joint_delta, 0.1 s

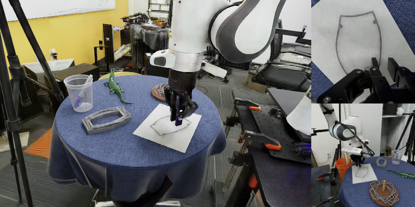R joints 7 16 4 -149 -3 164 -28, 425 93 50, 0 1 -100, -66 75 0, 23. Camera 413 556 378, 15 -84 -52, -98 -21 6

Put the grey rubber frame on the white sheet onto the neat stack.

R504517498506497512505501
